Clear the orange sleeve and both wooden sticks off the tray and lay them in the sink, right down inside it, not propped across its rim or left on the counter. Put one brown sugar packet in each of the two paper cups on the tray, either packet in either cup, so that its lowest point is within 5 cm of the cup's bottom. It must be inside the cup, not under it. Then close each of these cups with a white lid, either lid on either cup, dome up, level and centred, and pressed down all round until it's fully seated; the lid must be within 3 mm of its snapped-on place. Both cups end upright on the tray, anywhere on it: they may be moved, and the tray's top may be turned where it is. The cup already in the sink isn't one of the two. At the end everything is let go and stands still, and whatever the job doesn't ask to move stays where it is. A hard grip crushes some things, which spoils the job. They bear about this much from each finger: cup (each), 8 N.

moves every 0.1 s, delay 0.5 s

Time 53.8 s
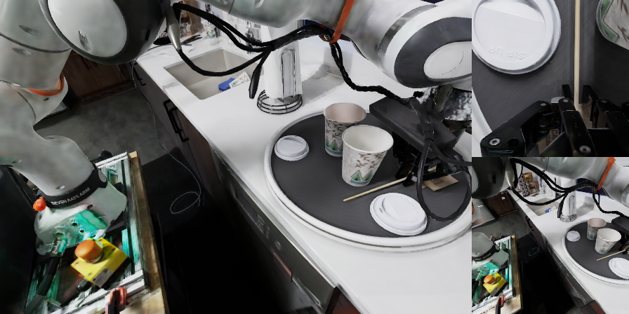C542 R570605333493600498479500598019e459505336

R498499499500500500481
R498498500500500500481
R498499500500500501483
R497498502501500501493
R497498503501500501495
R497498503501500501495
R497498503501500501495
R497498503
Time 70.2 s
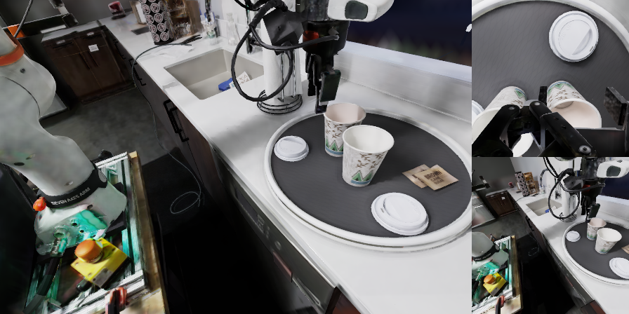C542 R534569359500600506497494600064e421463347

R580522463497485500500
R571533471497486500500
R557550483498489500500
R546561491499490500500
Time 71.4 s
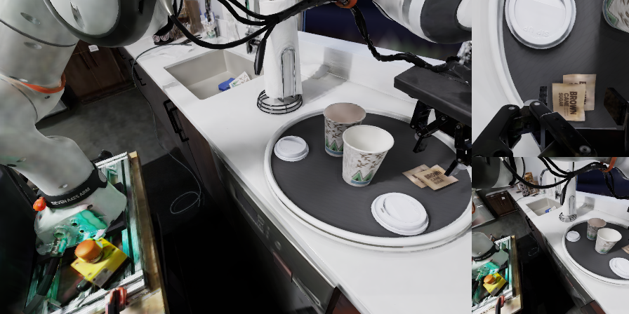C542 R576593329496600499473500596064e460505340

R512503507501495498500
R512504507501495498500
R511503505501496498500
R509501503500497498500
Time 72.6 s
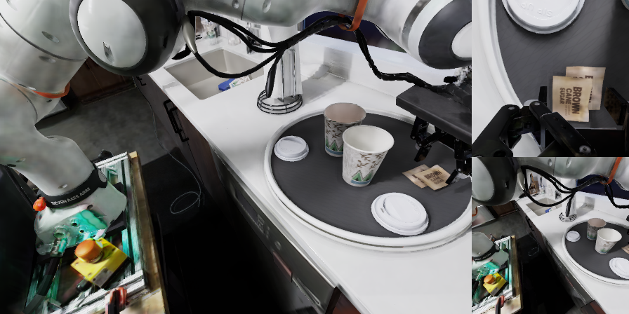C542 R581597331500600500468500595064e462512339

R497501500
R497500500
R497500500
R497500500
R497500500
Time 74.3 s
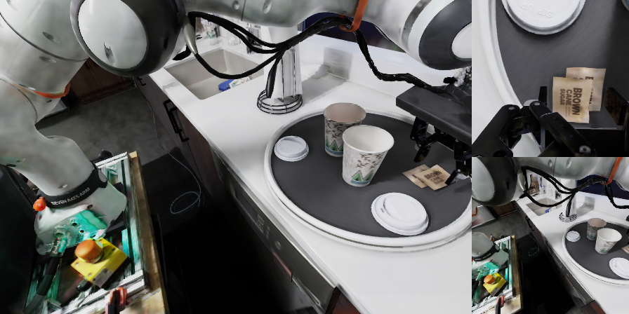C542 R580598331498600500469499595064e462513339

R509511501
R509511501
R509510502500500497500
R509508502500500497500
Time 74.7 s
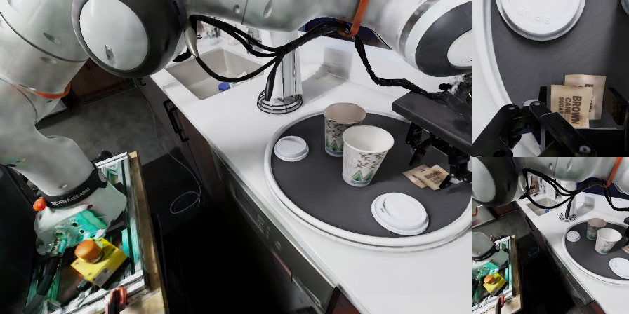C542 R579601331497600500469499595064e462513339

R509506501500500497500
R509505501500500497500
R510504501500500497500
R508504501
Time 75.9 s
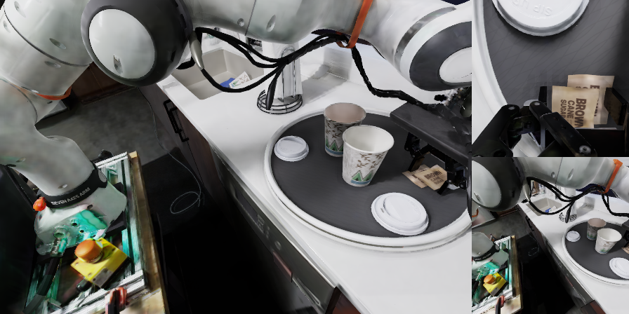C542 R581605331499600500468500595064e463516339

R497499500
R497499500
R497499500
R497499501
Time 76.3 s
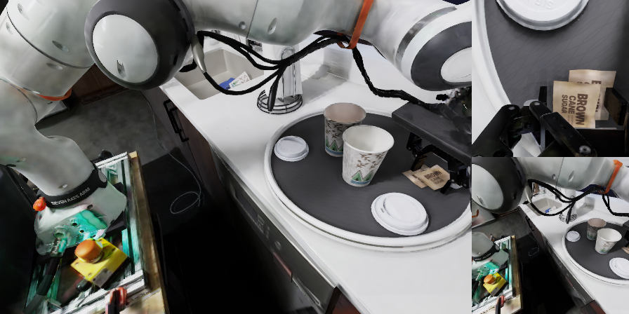C542 R582605331500600500468500595064e463517339

R498499501
R498499501
R499499501
hold
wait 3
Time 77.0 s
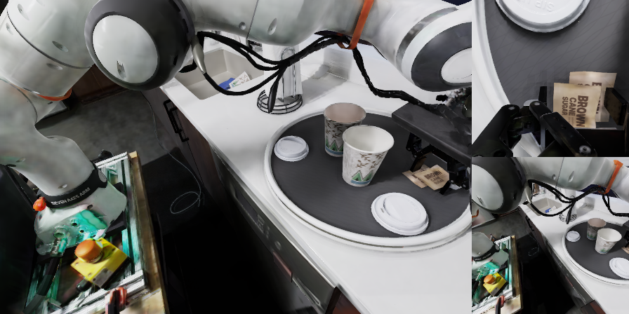C542 R581605331499600500468500595064e463517339

hold
R499499501500500500481
R499499501500500500481
R499499501500500500484
R499500499500500500493
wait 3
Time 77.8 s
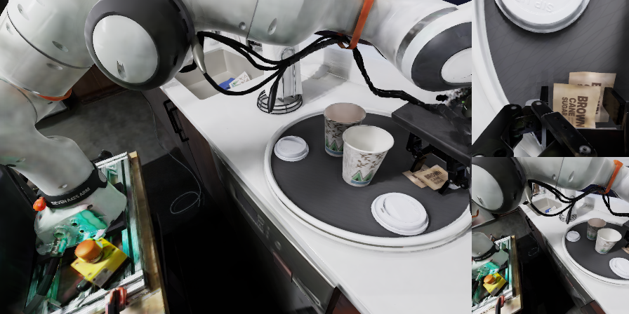C542 R581605331499600500468499595052e463517339

hold
hold
hold
hold
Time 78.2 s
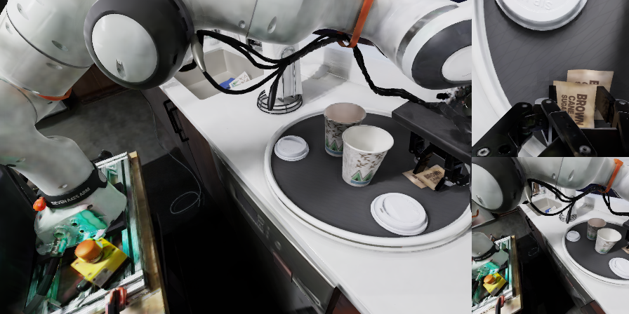C542 R581605331499600500468499595046e463516339

R499493500
R499484500
R498465500
R497447500
R494429501
R491419501
R483425505499497500500
R476436508499495500500
R460456516499490501500
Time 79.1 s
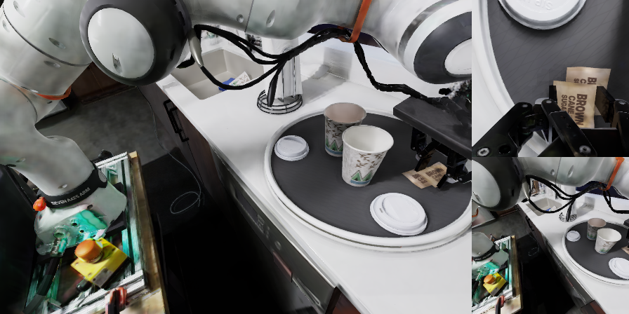C542 R581599331499600500468499595046e462513339

R447471522499485502500
R433485528498480501500
R424493531498477500500
R414502533497476501500
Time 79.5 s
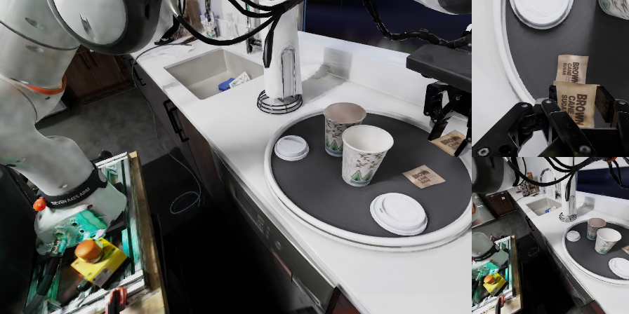C542 R579576332501600501468499595046e458501340

R402517533497476504500
R405533527497478505500
R414541520497481505500
R438541511497486503500
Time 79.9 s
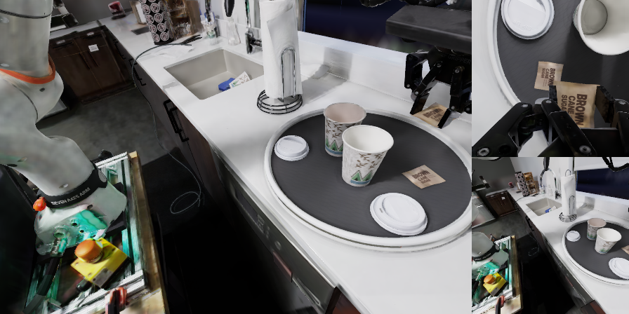C542 R569565340503600502455499589046e447484343

R466529505497489499500
R489517501498492496500
R503510499498494495500
R510503498498495495500
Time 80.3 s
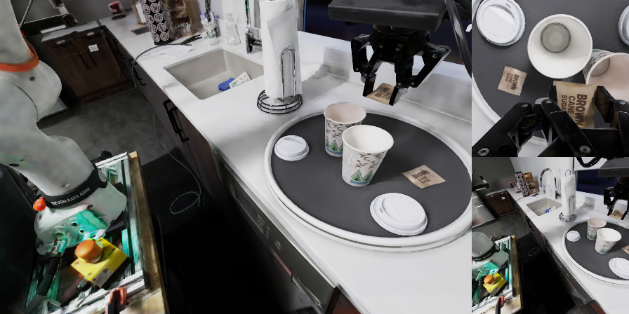C542 R545566350499600502439497579046e432469345

R513497499498496496500
R513496499498496496500
R514496499498497496500
R514496499498497496500
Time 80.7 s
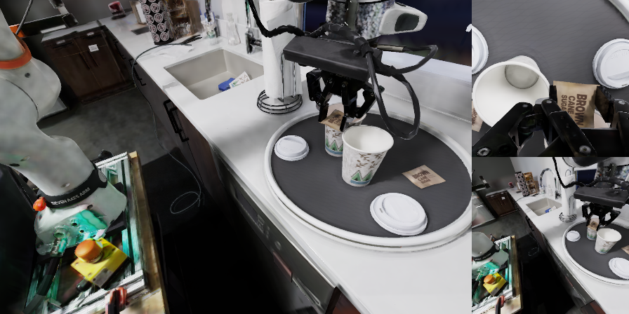C542 R534577351496600502434496575046e426465345

R514496499498497496500
R512497499498497497500
R510497499499498498500
R508498499
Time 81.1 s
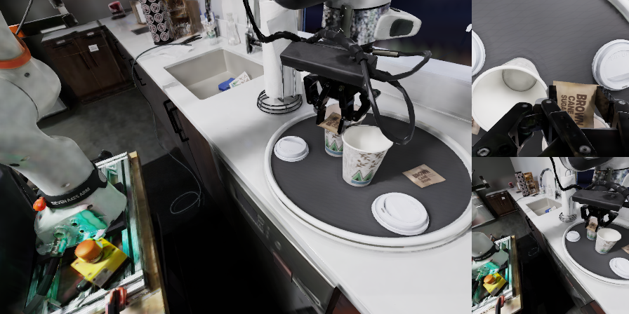C542 R533577351496600502434496575046e425464345

R506498499
R505499499
R504500499
R503501499
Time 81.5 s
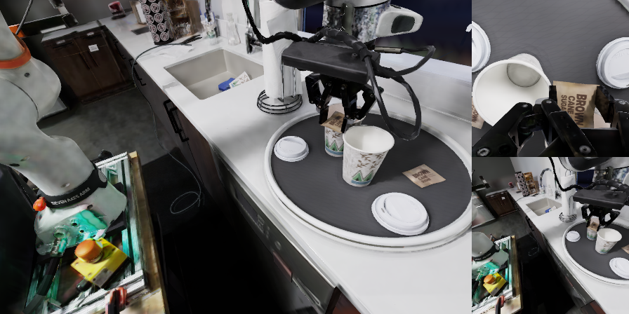C542 R535577351499600500432499573046e425464345

R501502500
hold
hold
hold
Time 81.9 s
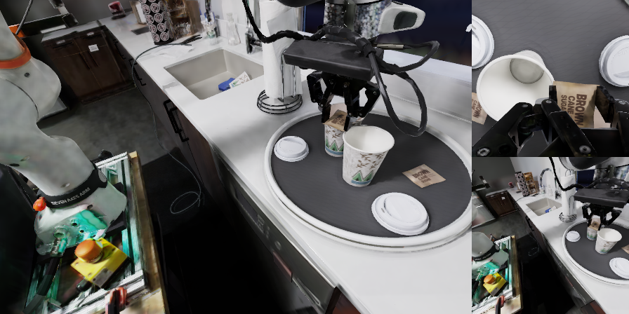C542 R536576351500600500432500573046e426464345

hold
hold
hold
R498499500
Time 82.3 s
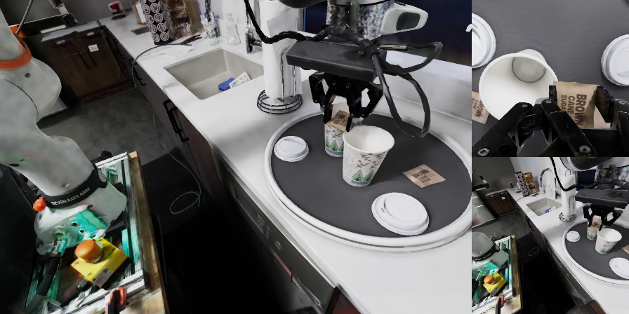C542 R537576351500600500432500573046e426465345

hold
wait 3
R500499500500500500513
R500499500500500500513
R500499500500500500512
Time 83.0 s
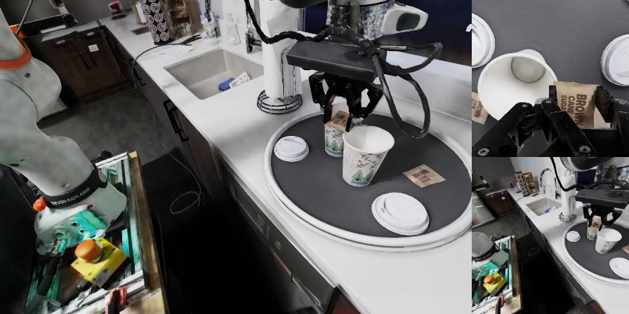C542 R537576351500600500432500573046e426465345

hold
hold
hold
hold
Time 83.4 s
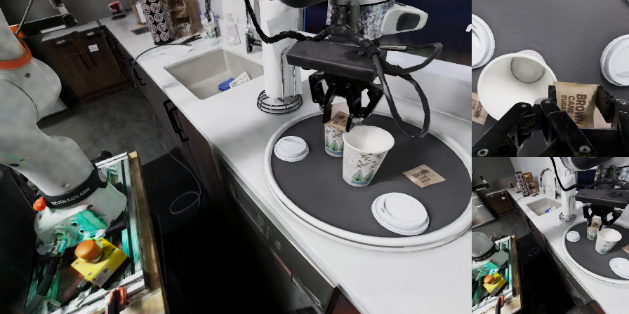C542 R537576351500600500432500573056e426465345

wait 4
R498496499503503500500
R497492498507506500500
R494486497514513499500
R492482496521519499500
R490483495526524498500
R487487495529526498500
R484493495530527498500
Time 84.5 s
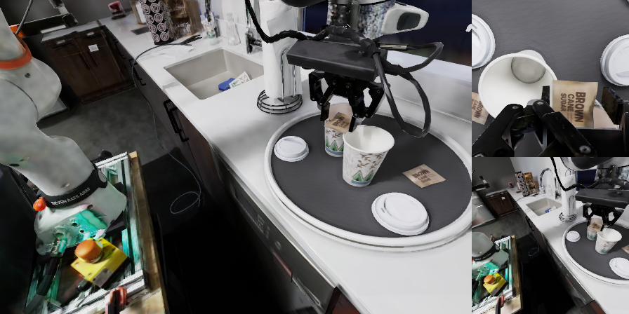C542 R537576350499600501433499574059e426465345

R483497496530528498500
R483501496530528498500
R483502496530529498500
R484503495530529498500
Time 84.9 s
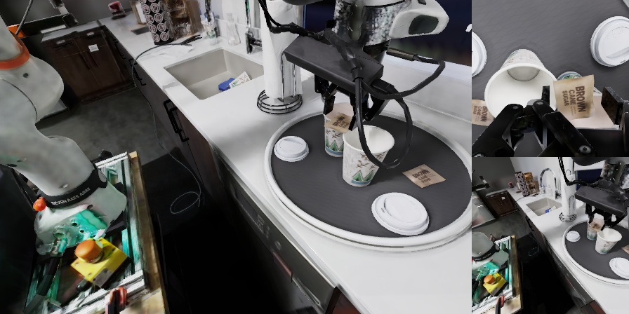C542 R537571349503597524450481584059e424463341

R484504493529530498500
R485503493529530499500
R485503493529530499500
R487503494529530499500
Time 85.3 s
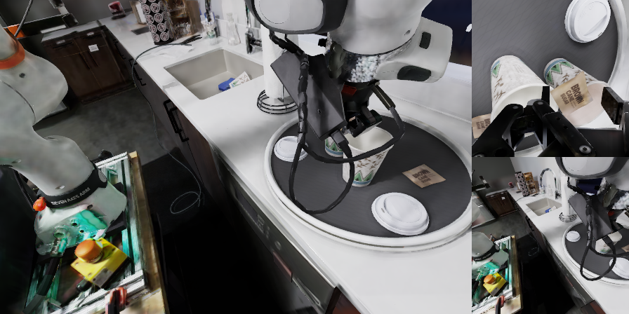C542 R534571347514585551474453584059e420462337

R488503494529530499500
R491504496529530499500
R494504497528529499500
R498505500524525500500
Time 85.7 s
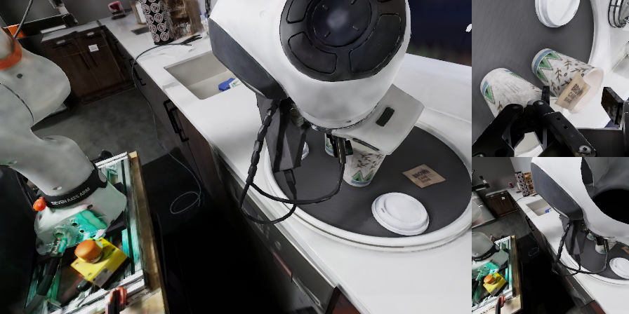C542 R532572346532565568497428570059e419461334

R501507501520522500500
R503508503515517501500
R505509504511513501500
R508509508507509501500
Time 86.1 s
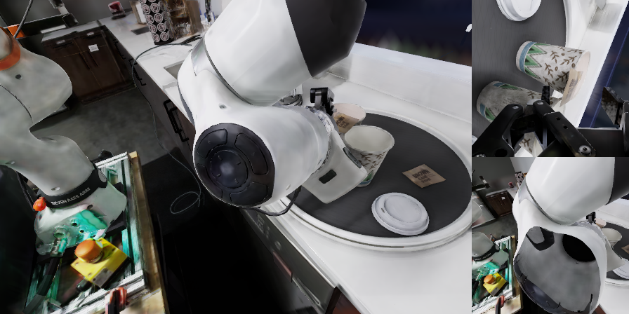C542 R532572346554542573513410543059e418461333

R512508511503506502500
R512508511501504502500
R513509510500503502500
R511510504499503502500
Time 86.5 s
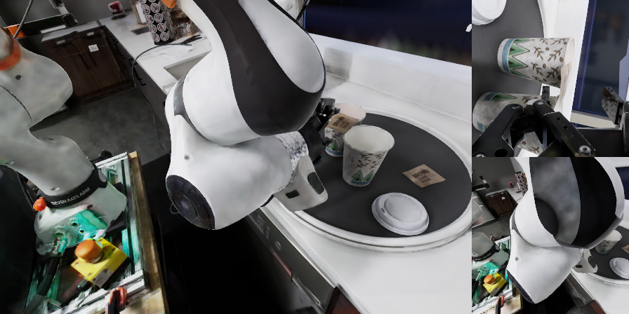C542 R533572347566529569518404522059e419461332

R508512499499504503500
R505513496498504503500
R504513495498504503500
R503513495498504503500
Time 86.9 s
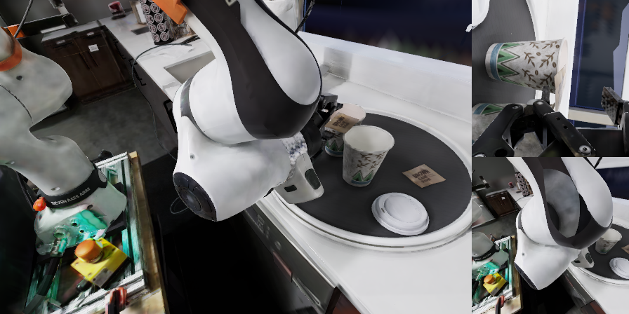C542 R536571352568525569517403518059e420462333

R503513495498504503500
R502511496498503503500
R502508498
R501504499
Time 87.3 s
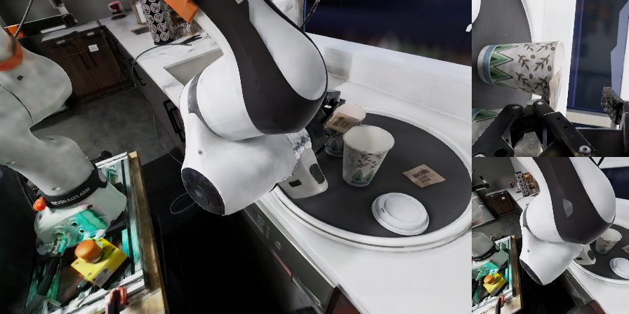C542 R537571353568524569517403518059e421462333

hold
hold
hold
hold
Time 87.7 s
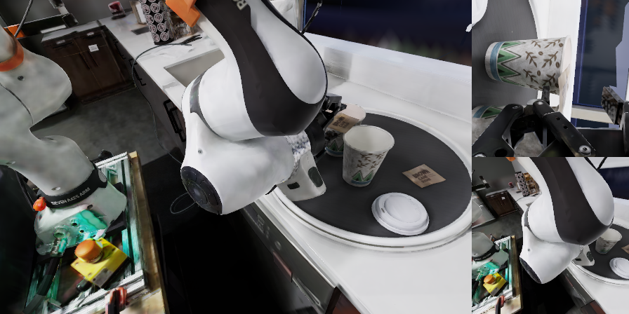C542 R537574352569527567520404519059e422463333

R499499499500500500460
R499499499500500500460
R499499499500500500460
R499499499500500500460
R499499499500500500461
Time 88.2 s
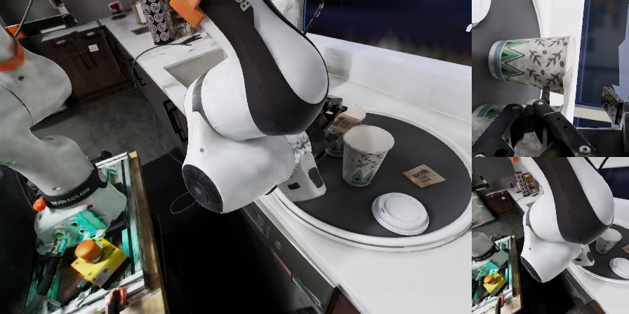C542 R538574352569528566521404519059e422463333

R499499499500500500470
R499499499500500500479
R499499499500500500489
hold
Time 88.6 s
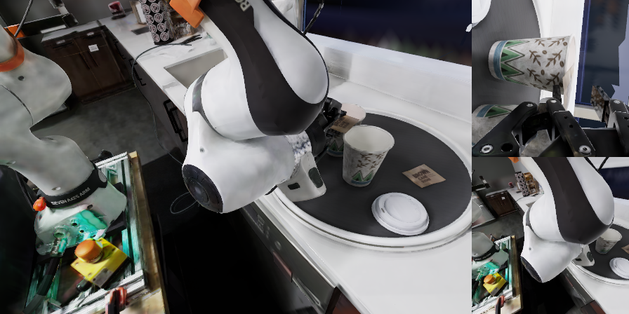C542 R538574352569528566521404519029e422463333

hold
hold
hold
hold
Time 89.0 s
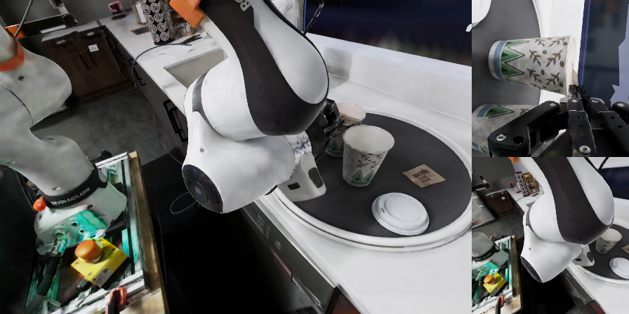C542 R538574352569528566521404519003e422463333

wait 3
R499491501497498501498
R499484501494497503498
R501478499487494508498
R503474498482491512498
R507475497476488516498
R511479495472487517498
R513485493469487519498
R514491492468487519498
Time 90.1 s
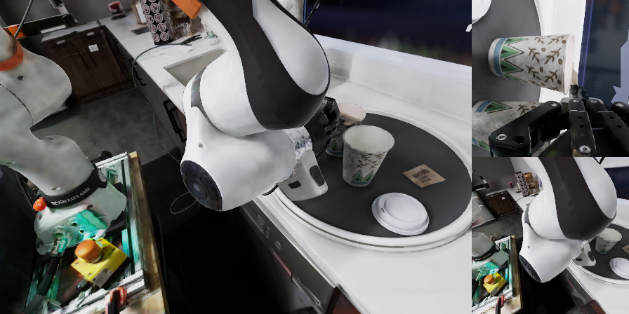C542 R538572350568533566522405524001e420462334

R515495491468487520498
R516498490468487520498
R517500488468487520497
R517502487468487520497
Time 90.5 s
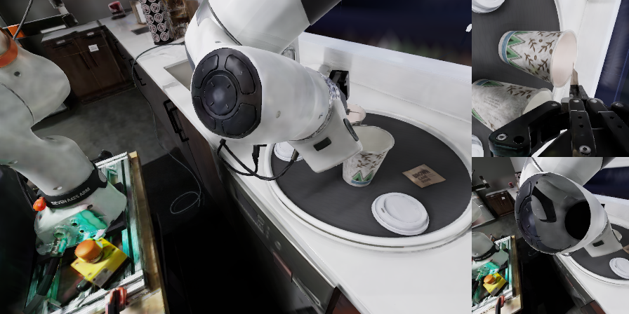C542 R539565348551560561530421553001e414459337

R516505486470487521497
R516506485471488521497
R515507486475490519497
R514508487479492516497
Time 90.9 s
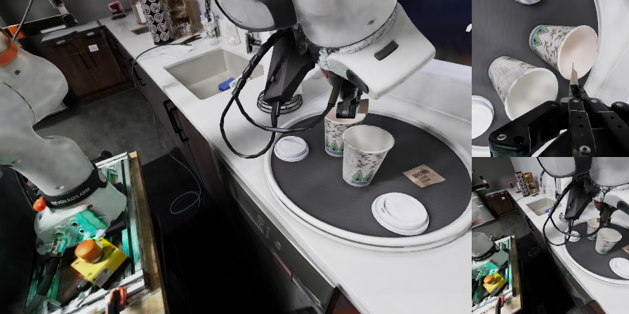C542 R542560346531586541531450581002e414459340

R512509489484494513497
R508510490488496511497
R505510492492498508497
R502510494495500507497
